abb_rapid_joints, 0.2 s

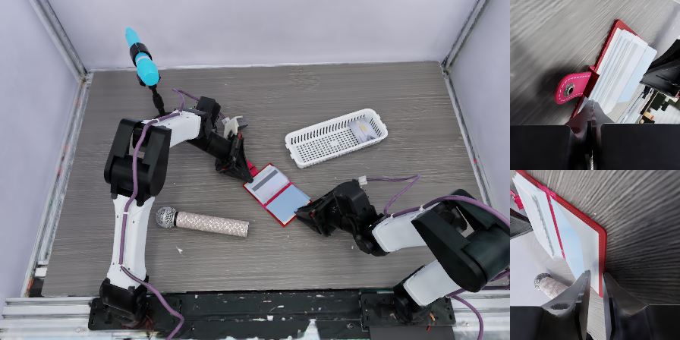R joints 33 87 15 31 -5 85, 238 -86 15, 58 49 -65, -49 -42 -76, 11. L joints -18 132 89 -39 51 -13, 344 47 18, -17 -77 -62, -7 -62 78, 0. Camera -166 14 960, 49 2 -87, -1 -100 -2
T_ROB_R: MoveAbsJ [32.7,87.3,15.1,31.3,-5.4,85.3], vmax, fine, tool0;
T_ROB_R: g_MoveTo 10.6;
T_ROB_L: MoveAbsJ [-18.5,132.5,89.2,-39.3,51.0,-12.6], vmax, fine, tool0;
T_ROB_L: g_MoveTo 0.0;

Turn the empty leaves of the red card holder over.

T_ROB_R: MoveAbsJ [33.0,87.0,15.6,29.4,-4.8,85.6], vmax, fine, tool0;
T_ROB_R: g_MoveTo 12.2;
T_ROB_L: MoveAbsJ [-18.4,131.8,88.6,-37.3,51.0,-13.3], vmax, fine, tool0;
